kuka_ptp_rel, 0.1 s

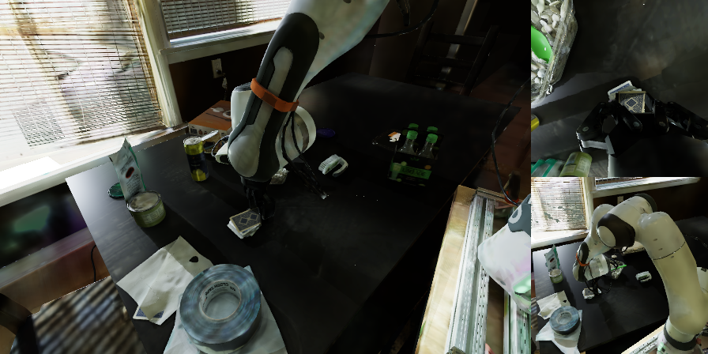R joints 27 38 -12 -124 22 160 -67, 532 114 29, 0 0 -100, -91 42 0, 62. Camera 205 496 530, 49 -63 -60, -80 -60 -3

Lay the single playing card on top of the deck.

PTP_REL {A1 0.00, A2 -0.05, A3 0.00, A4 -0.04, A5 -0.01, A6 0.01, A7 0.01}
GRIP(51.9)
